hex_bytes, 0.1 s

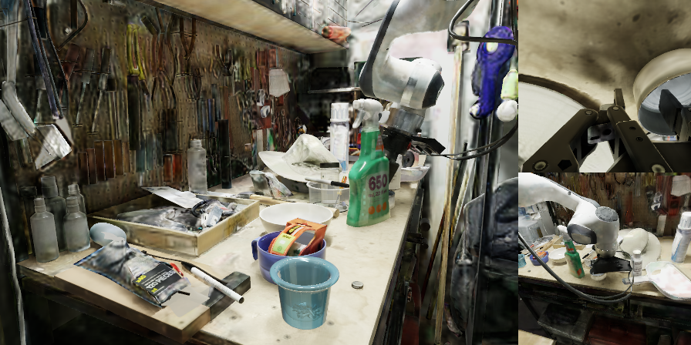R 300 230 877, -35 94 -1, -11 -5 -99, 40. Camera 257, -1 19 98, 100 3 0

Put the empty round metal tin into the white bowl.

8047FD7FD8008008008B9
